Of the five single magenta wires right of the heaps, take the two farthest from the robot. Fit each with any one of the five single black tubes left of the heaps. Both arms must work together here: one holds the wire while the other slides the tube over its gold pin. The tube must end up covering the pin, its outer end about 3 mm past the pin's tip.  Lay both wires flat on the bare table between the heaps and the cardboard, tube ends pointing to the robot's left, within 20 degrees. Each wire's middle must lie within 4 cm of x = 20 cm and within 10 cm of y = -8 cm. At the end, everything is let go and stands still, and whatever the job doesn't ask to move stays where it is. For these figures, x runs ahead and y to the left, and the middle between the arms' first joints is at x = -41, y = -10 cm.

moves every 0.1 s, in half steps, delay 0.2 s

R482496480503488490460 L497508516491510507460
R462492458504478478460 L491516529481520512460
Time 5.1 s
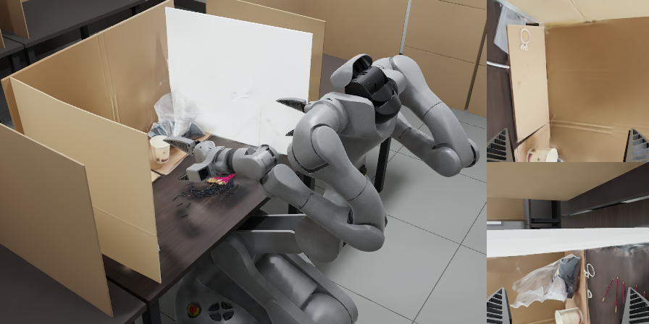C535 R535763697424536554528593478119e642731579 L448747607424534556472406520118e581756525

R448480451508472477460e545560578 L490518541477526516460e408520428
R446474451510470479460e541576602 L488516545476526518460e402514425
R444476449510468481460 L484520543476524518460
R444472451512468483477 L482520545478526518475
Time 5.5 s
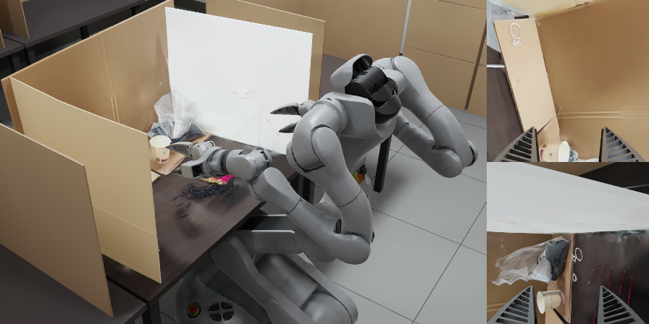C535 R529764689423547544545588484054e646739589 L447751613429536561483408535055e570759518

R448472453514466483492 L480520548478526518491
R446472453513466485500e623456900 L475522550478526516500
R447484439514460479500e589388948 L471522554478526516500e384492470
R442488429518452476500e518354935 L467524551478526518500e380482471
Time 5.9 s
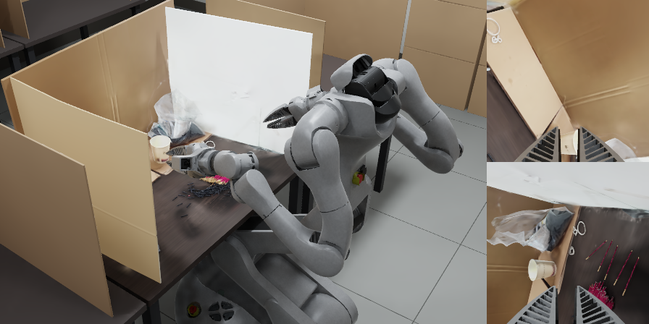C535 R520760681421553532556583498018e651751616 L443756622436538567502414550018e552761510

R440490426522448474500e460348882 L465526555478526516500
R438488426526448474500e417348822 L463530557477526514500
R454492450524460480500e418370728 L473514538485516509500
R463488469525466486500e424390652 L471512536487514509500
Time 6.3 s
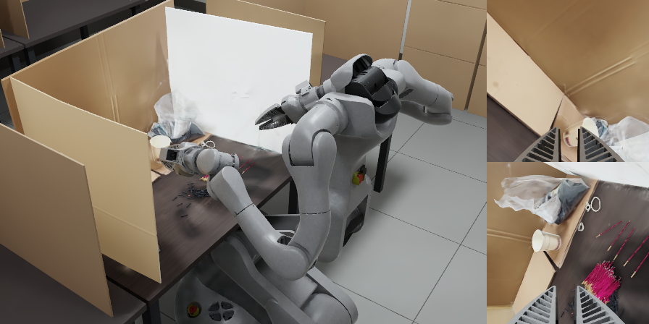C535 R512757671420558517560579514018e658740663 L437763633445543572520423561018e530758507

R466488471521470490500 L468526547481518508500e403464507
R476488480514480495500 L467520537483516509500e411460502
R473486484516480499500 L457516532483514509500
R474492472516474497500 L460528543479518508500
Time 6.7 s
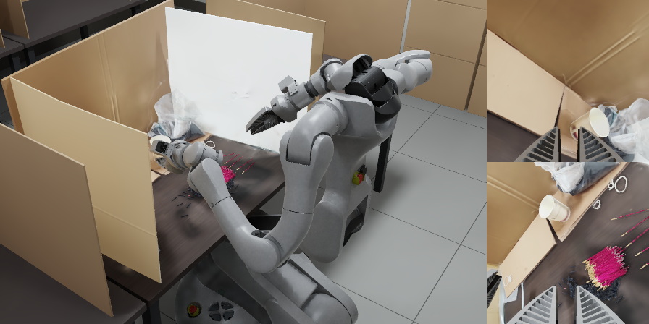C535 R505756663424564507562569538018e645721693 L432768641451548573532432566018e513754510

R480492480514480497500 L463514533483514507500
R481492482518478498500 L461512529481514506500e421450525
R474484478522472500500 L461528535475518508500e408438536
R465466483528472504500 L451524528471518509500
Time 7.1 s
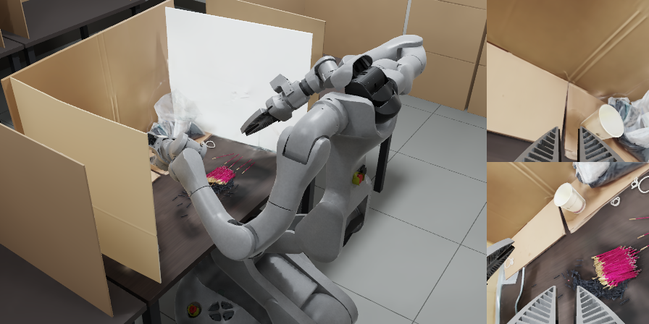C535 R502756657425566501556564553018e638713700 L426773648458556571542442570018e497747515

R461458487534470507500e428560520 L456516524471520509500
R458450478533466511500e434528522 L464512517473520510500
R463454487533470511500 L471512513473520510500
R478476494532476507500 L479512508473522510500e444432543
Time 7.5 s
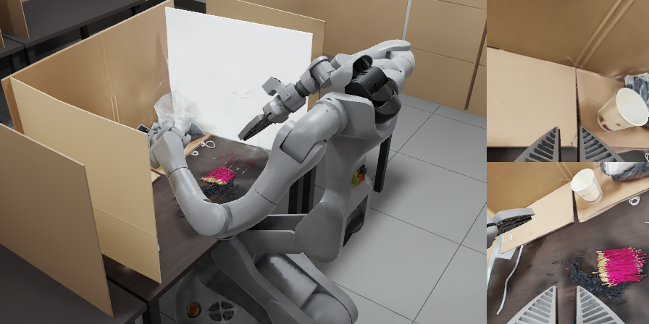C535 R499756652426568497545552573018e629718704 L420781654465568564555459573018e481735524

R480472500535478509500 L481508506473522510500e448428542
R488480501536478507500 L480504498475522510500
R490480505536480505500 L486504499477524510500
R495486510538482503500 L496508498475526510500
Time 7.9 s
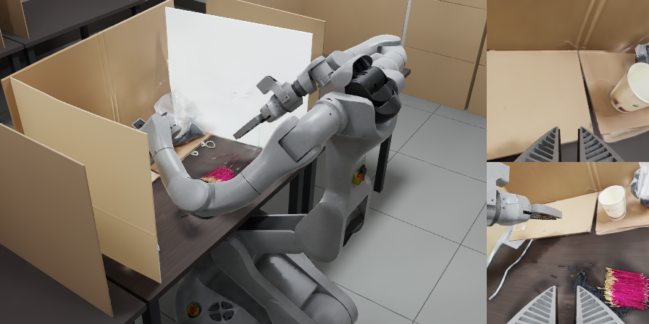C535 R496754650425566497528536589018e622714708 L418787655471578555568477570018e471724534

R494484518538482507500 L500508498475526508500e468430539
R491480513526494504500 L498498500488516505500e477438516
R501496512522492500500e489438511 L481484492489514507500
R489478515522498504500e483418513 L490496495492510505500
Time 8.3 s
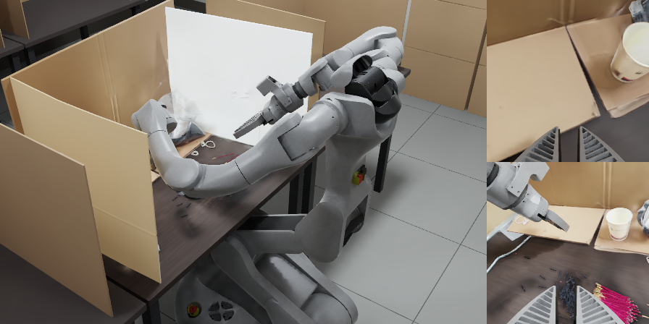C535 R496755651424565501515516597018e619708710 L420792655476586546581491558018e466714542

R488472523534494507500e470382517 L502502496488516503500
R491478537544490506500e428294518 L509514491482524504500e485444529
R497488556556488503500e372206497 L511510491479528506500e485432533
R506502587566488498500e331160457 L493490491483526509500
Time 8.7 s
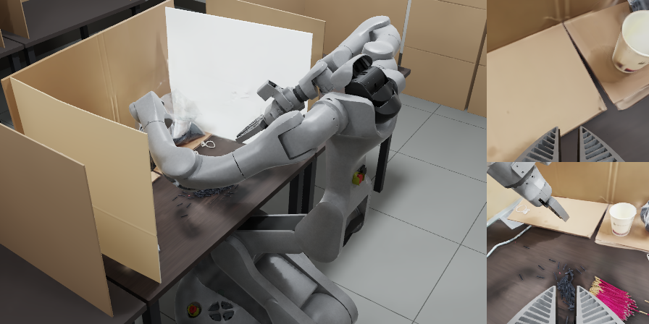C535 R497757648425566501511510599018e614696712 L420793653479589540587499549018e463707545

R511512623577490495500e314152405 L503496490483528507500
R511520654577492491500e349222390 L513502491482530504500
R508526657573492486500e381302389 L515502491482532502500e497430536
R500530633556492481500e422376411 L510496495486528503500e499428532
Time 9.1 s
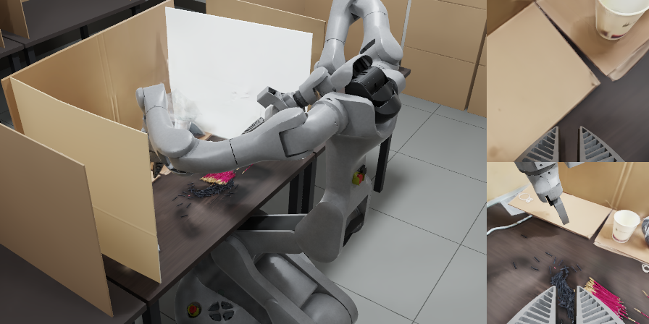C535 R498760650426567509502489599018e594664710 L422797650483594531595508530018e462696552

R495534582532492479500 L496480504492524505500
R497532554518494481500 L500486502493520505500
R492534547512494481500 L508494501494520503500
R487542553508496477500e480480474 L510502495492524501500e506458525
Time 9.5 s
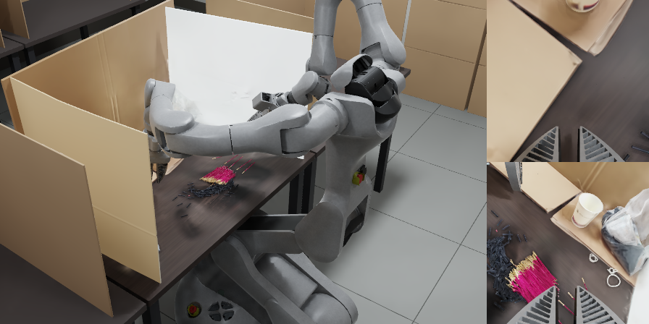C535 R499768673435571528494458591018e579640696 L426798647487596523599511509018e462685559

R485540553506496478500e478486478 L510500497492522501500e508456527
R481538551502494476500 L504486504494522503500
R483544553498496472500 L508496499492526501500
R482536549500496478500 L510500497492522499500
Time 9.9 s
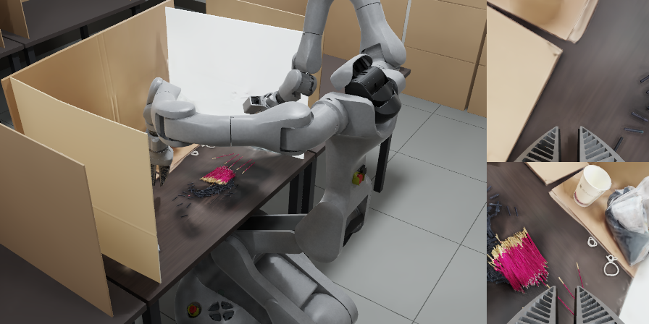C535 R497777682446579529484457589018e575637692 L428800644490598518599511493018e463679563

R478540542496496478500e479530514 L512500497492524499500
R478550544491496471500e472542520 L515504491490528501500
R483538537492498479500 L512500497494520501500
R479538534492496479500 L514500497494522499500
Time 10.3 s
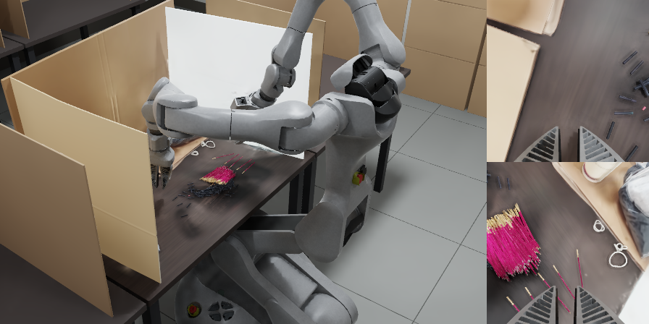C535 R493785691461589524473464589018e571640692 L431802642493599512596509475018e464675566

R473548536487494471500 L517506487490530497500
R479534530492496479500e463552511 L512502495494522497500
R482532524491498483500e469558513 L510500497496518500500
R486538523486498479500 L511504489492522499500
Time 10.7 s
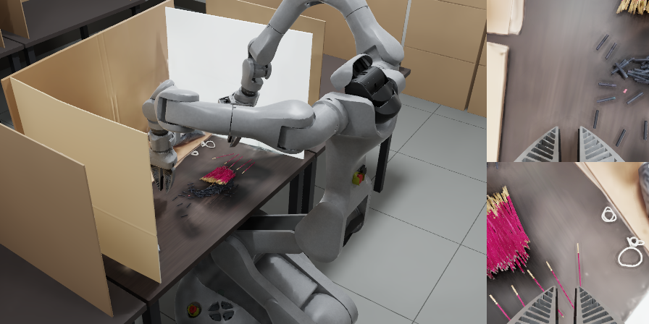C535 R488792698476596516466476591018e563648693 L435803639497600507591506459018e465673569

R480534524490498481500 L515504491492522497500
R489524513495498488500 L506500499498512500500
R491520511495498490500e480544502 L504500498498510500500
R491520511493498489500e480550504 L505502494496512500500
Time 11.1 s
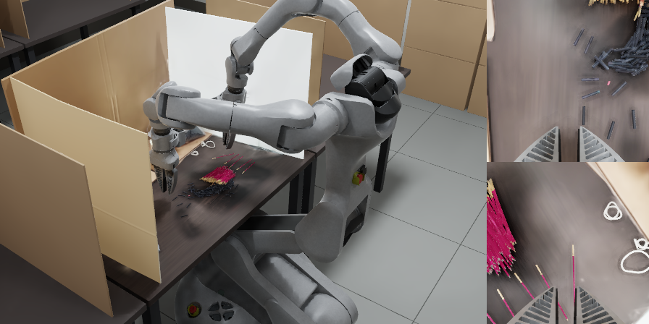C535 R485798702487599508462487592018e556658693 L437804638499600503585503447018e466672571

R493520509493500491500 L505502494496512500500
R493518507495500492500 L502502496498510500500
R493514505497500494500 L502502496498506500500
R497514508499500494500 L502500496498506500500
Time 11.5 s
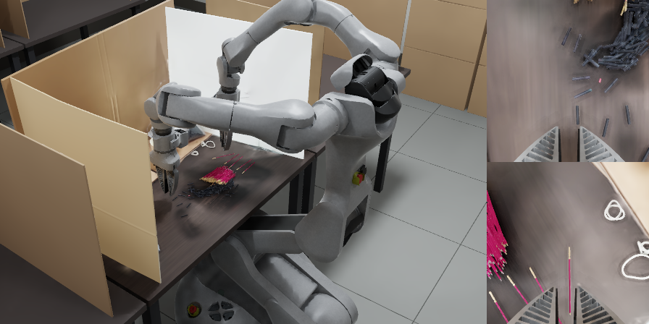C535 R482801704493600503460494592018e552666693 L439804637499600501580501441018e466671571

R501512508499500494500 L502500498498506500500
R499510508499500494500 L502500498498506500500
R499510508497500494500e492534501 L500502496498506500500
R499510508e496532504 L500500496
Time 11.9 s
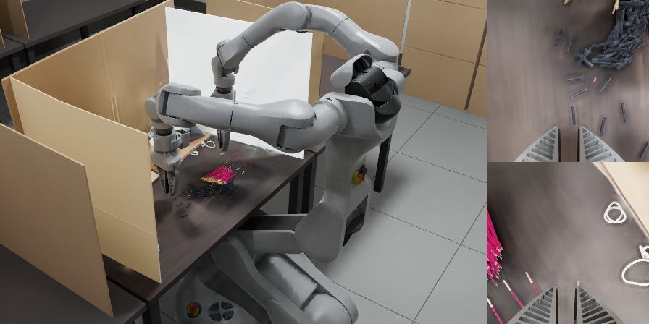C535 R481802705497600501460498592018e549671692 L439805636500600500578500437018e466671572

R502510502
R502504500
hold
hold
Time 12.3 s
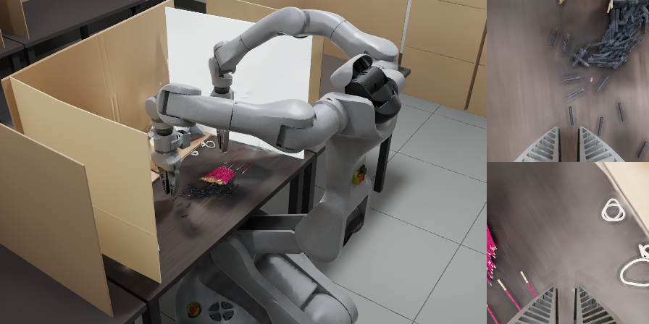C535 R481804706499600500460500592018e548675692 L440805636500600500577500436018e466671572

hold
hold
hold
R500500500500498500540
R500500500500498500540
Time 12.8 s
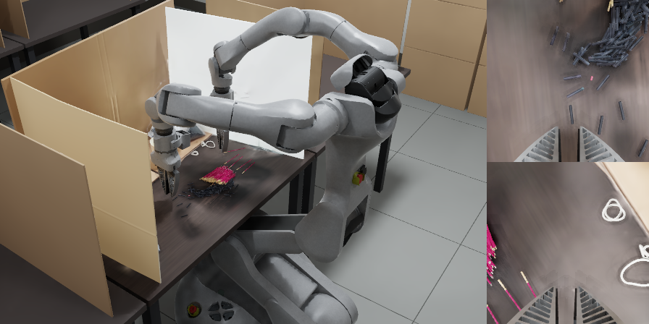C535 R481804706499600500460500592018e548675692 L440805636500600500577500436018e466671572

R500502498500500500540
R500502498500500500540
R500500498500500500536
R500500498500500500519
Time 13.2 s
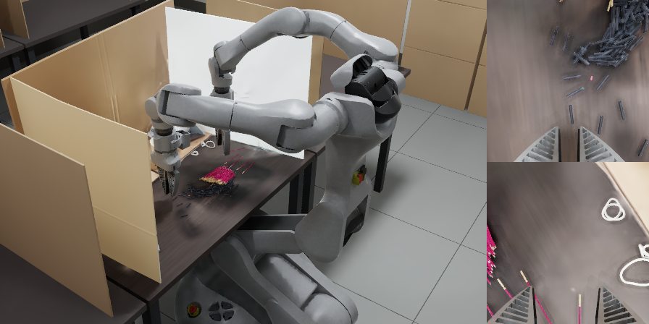C535 R481804707499600500460500592075e548675692 L440805636500600500577500436018e466671572

R500500498500500500507
hold
hold
hold
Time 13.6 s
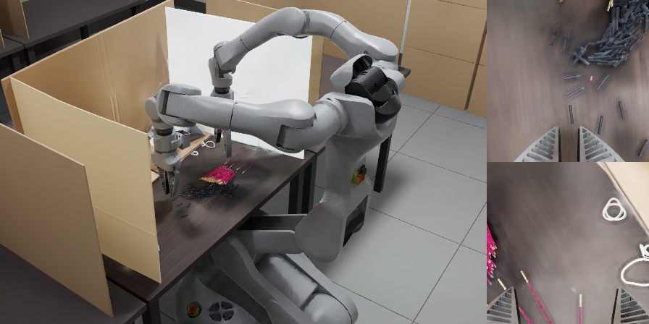C535 R481804706499600500460500592102e548675692 L440805636500600500577500436018e466671572

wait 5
R507504507e500496498
R524508526e500480496
R534506549500502500500e501466492
R520496542e499470490
R502494518e499486494
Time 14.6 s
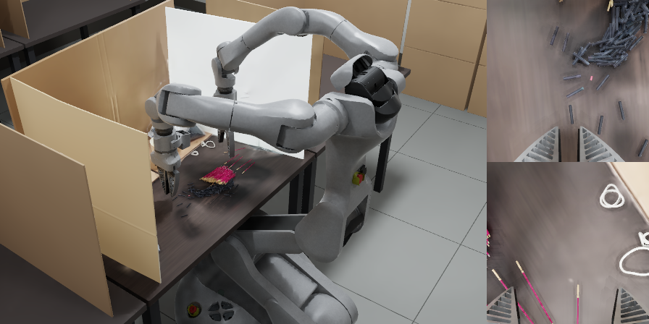C535 R485805710500600500461500592102e548673692 L440805636500600500577500436018e466671572

R500498504
hold
hold
hold
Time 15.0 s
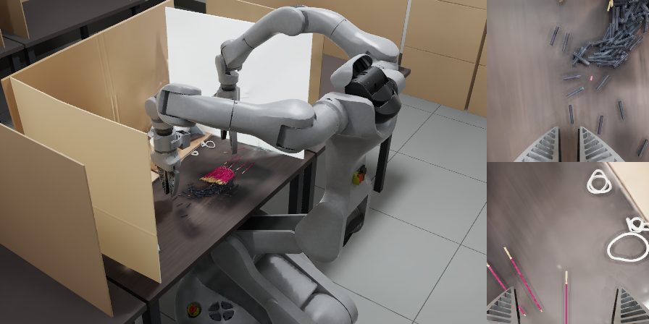C535 R486805713499600499461500592102e548670691 L440805636500600500577500436018e466671572

hold
hold
R502500504
R502500504
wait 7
R500504498500500500460 L500504500500498500492
R500506498500500500460 L502508502500496500492
R500508500500500500460 L504512502500492500500
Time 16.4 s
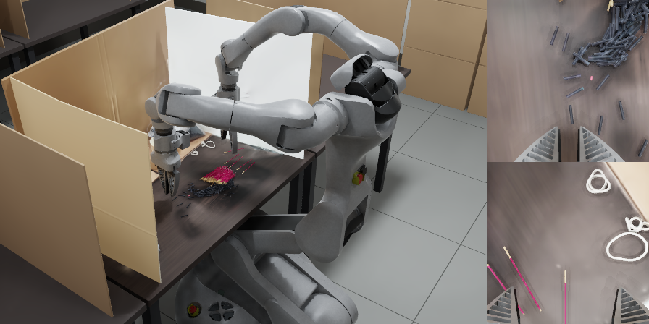C535 R486805714499600499461500592092e548670691 L440805636500600500577500436016e466671572

R498508500500500500460e510524519 L506512503500492498500
R498510500500500500465e514528521 L506510503500492498500
R506510505500504500489 L506510503502492500500
R504510500 L504512502502492500500
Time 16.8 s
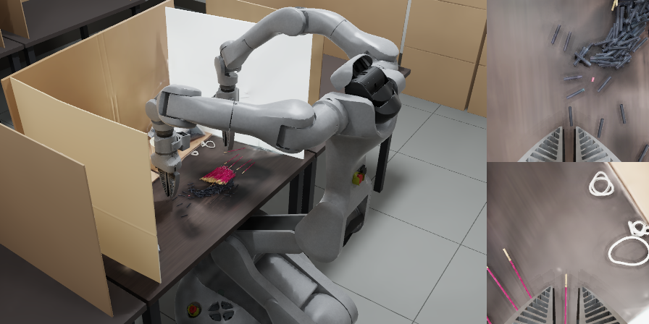C535 R486806714499600500460500591018e549672692 L440806635500600499579499439009e466672573

R499508494 L506512501500492500500
R499510492e507524513 L506510503500492500500
R497510494e509528515 L506510505500492498500
R508508503 L504508502
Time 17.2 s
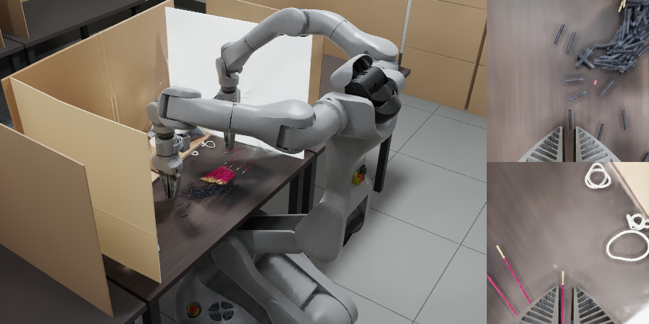C535 R486808714499600500460500592012e550674694 L441808636500600500582500443009e466673573

R504506498 L504506502
R498504496 L504504502
R499504494 L502504502
R499504494 L502506502
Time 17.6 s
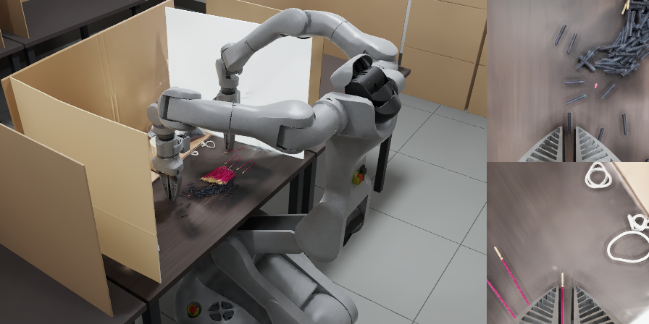C535 R486809715499600500461500592012e551677696 L441809636501600500583499445009e466675573

R497504494 L502506502
R497504494e504514504 L502504504
R497502494e504514504 L502504504
R504504500 L502506504
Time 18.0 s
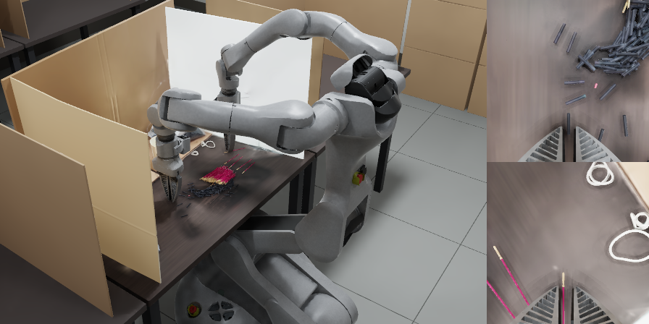C535 R486810714499600500461500592012e551678696 L441810636501600500583499445009e466675573

R500504498 L502506504
R498504496 L502504504
R496504496 L502504504
R496504496 L502504504
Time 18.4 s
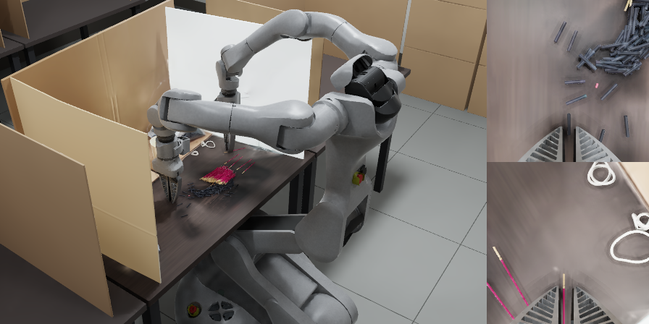C535 R487810714499600500461500592012e552680697 L441811635501600499584499445009e466676574

R500500500 L500500500
hold
R500498498 L500498502
hold
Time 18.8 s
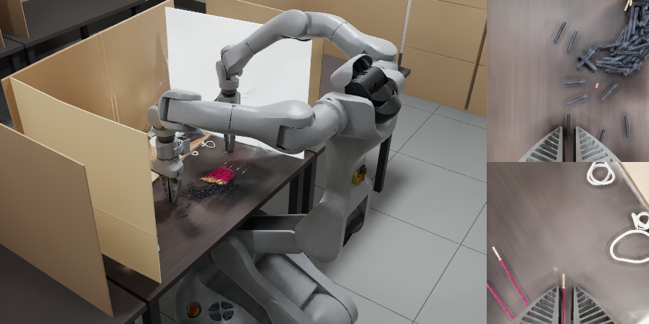C535 R487810715499600500461500592012e552680697 L441811635501600500584499445009e466676573

hold
L500500502
hold
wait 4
R500502500 L502502500
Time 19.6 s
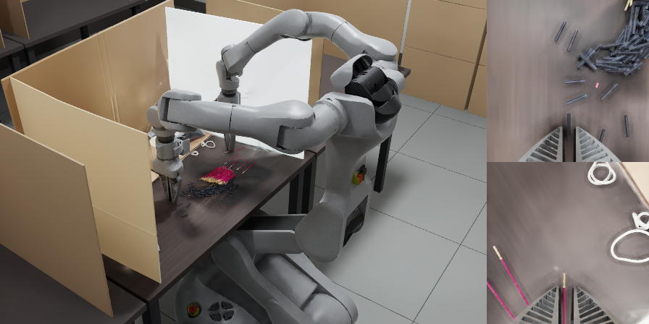C535 R487810714499600500461500592012e552680697 L441811636501600500584499445009e466676573

L502504500
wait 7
R498502500500500500495 L502502498498500500495
R498502500500500500495 L502504498498500500495
R500500498 L500504498500500500496
L500502496
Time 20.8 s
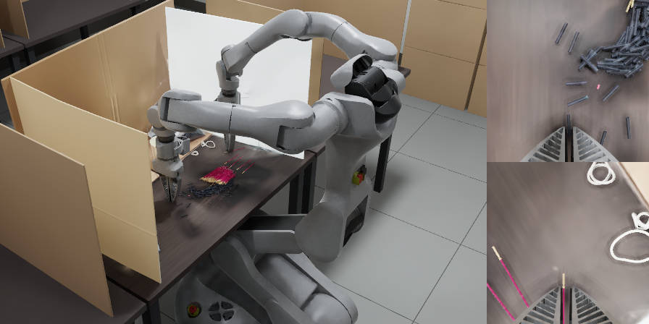C535 R487811715499600500461500592005e552680697 L441811636500600500584500445004e466676574

L500502496
L500502496
R500500498500500500496 L500502496498500500505
L500502496
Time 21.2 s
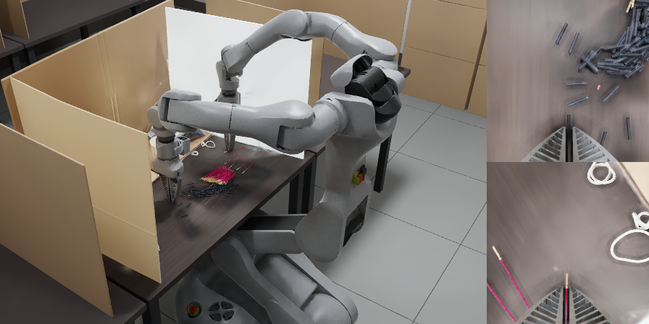C535 R487811715499600500461500592003e552680697 L441811636500600500584500445003e466676573

R481480486498490500500 L501478508507502513500
R462462475498480502500 L502454522514502525500
R447464463497476506500 L505452537517504532500
R448476455495472506505 L502468540517504532500
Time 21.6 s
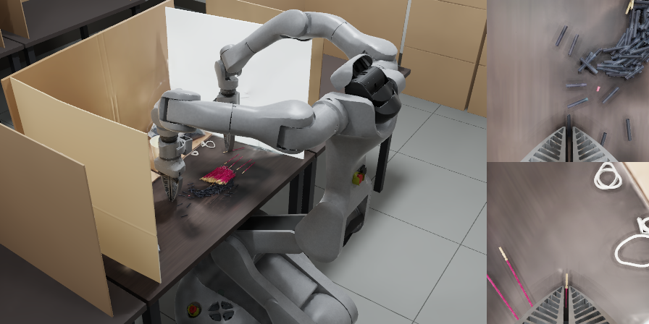C535 R485809713500600499457501590001e551680696 L441809637494600503583507445003e465675571

R450486449496470504500 L510484541515504531500
R448490447495472506500 L514496541515504531500
R451498441495472506500 L520506546513504531500
R451502441496472504500 L522512548513504531500e505562539
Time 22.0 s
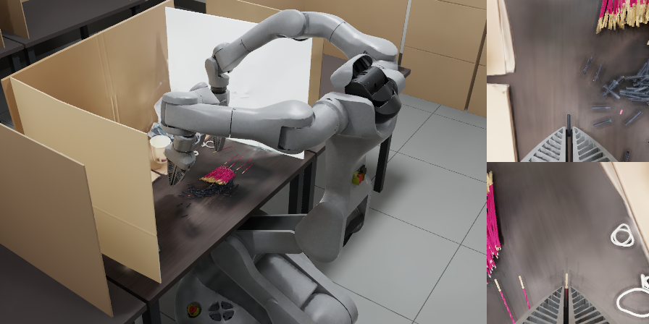C535 R475804704497600496440501580001e548678692 L441802648471594517577534445003e464675568

R471502461498482502500 L522516524507504517500e507528531
R471506461498484504500 L521510534507504517500
R466508455498480504500 L516506550510502523500
R470506457498484502500 L522514542506502519500
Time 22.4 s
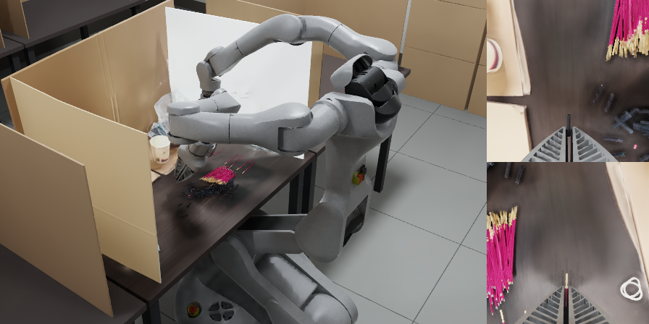C535 R467805695495600493428501569001e544681689 L443803656454585526567552448003e465684573

R477508466500490502500 L517512536505502512500
R480508472500492502500 L515512531503502508500
R484508477498494500500 L516514525501500506500
R488506481 L514512521501500506500e521500536
